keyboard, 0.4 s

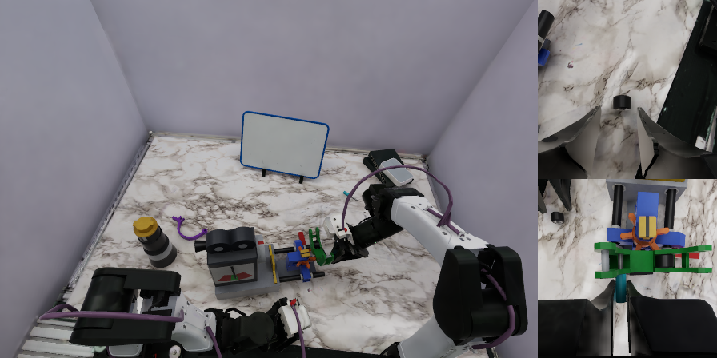R 195 698 307, -74 65 -18, -24 -1 97, 11. L 96 777 161, 87 38 31, 33 0 -94, 40. Camera 810, 2 78 63, 100 -3 0

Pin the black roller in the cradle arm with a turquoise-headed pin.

R> a1 f2 i3 e1 j1 x11 L> a5 r49 w8 e1 j2 x1
